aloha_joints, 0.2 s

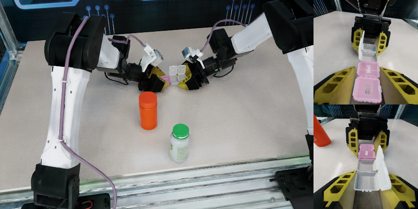R joints 14 135 83 -10 -61 -61, 426 -43 12, 0 91 -42, 100 2 2, 41. L joints -18 134 81 3 59 41, 427 14 17, 3 -91 -42, -99 -8 9, 50. Camera -294 136 620, 71 -9 -70, -14 -99 -1
[-0.311, 2.347, 1.406, 0.047, 1.025, 0.718, 0.54, 0.247, 2.361, 1.453, -0.173, -1.071, -1.061, 0.44]

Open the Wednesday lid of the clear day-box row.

[-0.309, 2.312, 1.446, 0.022, 1.026, 0.721, 0.52, 0.246, 2.373, 1.457, -0.209, -1.069, -1.078, 0.34]
